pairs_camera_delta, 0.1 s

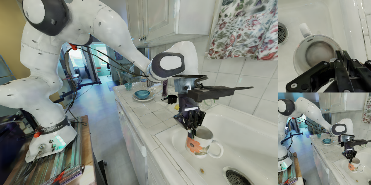R 204 163 340, 12 99 2, -96 12 -24, 8. Camera 585, -7 -92 -38

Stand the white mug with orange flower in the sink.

position x=+39 y=+36 z=-5 rotation rx=+1.9 ry=-0.8 rz=-2.3 grip=-8
